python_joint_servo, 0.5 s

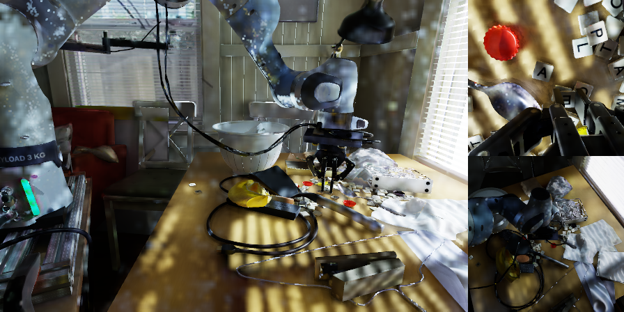R joints -15 53 9 -83 -10 135 -43, 707 -104 18, 0 0 -100, -65 76 0, 19. Camera 151 -671 315, 40 88 -27, 91 -42 1
arm.servo_j([-0.269, 0.924, 0.149, -1.445, -0.172, 2.363, -0.746])
arm.gripper.move(0.019)

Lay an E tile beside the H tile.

arm.servo_j([-0.270, 0.908, 0.151, -1.450, -0.170, 2.353, -0.747])
arm.gripper.move(0.000)
